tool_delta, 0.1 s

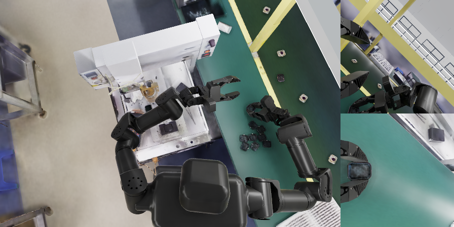R 447 1228 279, -41 82 40, 70 1 71, 38. L 301 965 321, 97 6 23, 12 71 -69, 60. Camera 1267, -1 98 20, 100 1 0

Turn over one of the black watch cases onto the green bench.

R500500504500500500462 L500500500500500500501
